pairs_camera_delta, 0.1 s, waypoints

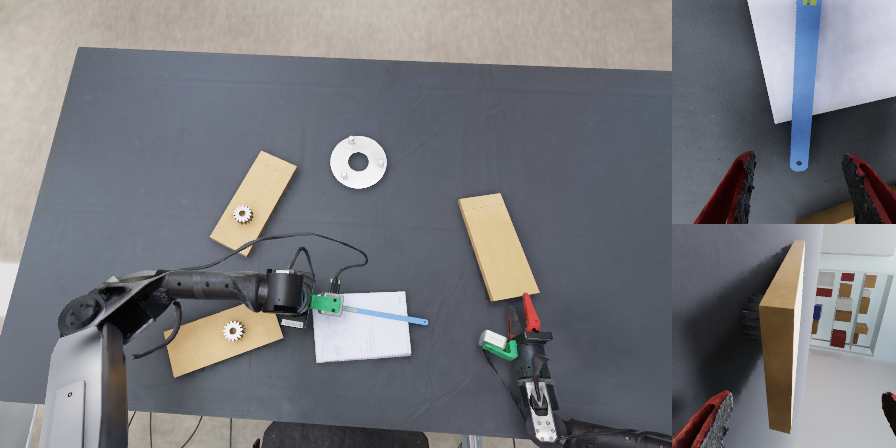R 380 167 778, 2 -88 48, -6 -48 -88, 79. L -73 164 820, 5 24 97, -16 96 -23, 46. Camera 872, -1 -24 -97

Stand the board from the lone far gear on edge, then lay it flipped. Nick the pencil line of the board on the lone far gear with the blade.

R: position x=-3 y=-19 z=+7 rotation rx=-0.6 ry=-0.5 rz=+0.6 grip=+1 | L: position x=+2 y=+6 z=+13 rotation rx=+0.1 ry=+0.3 rz=+0.1 grip=-1
